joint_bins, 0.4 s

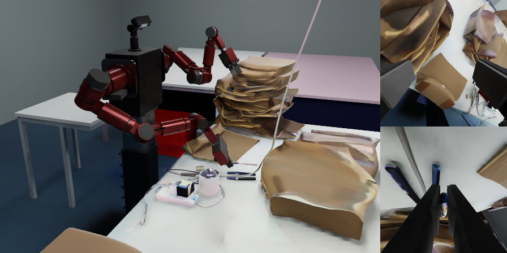R joints 145 -108 44 42 25 -60 29, 561 -108 59, 43 34 -84, -32 92 21, 8. L joints -151 -114 94 -114 30 141 -27, 463 400 419, 55 -1 -84, 49 -81 33, 78. Camera 936 -1742 866, -32 88 -34, 94 34 0

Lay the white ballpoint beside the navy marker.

125 128 127 124 138 140 152 0 128 128 128 128 128 128 128 254
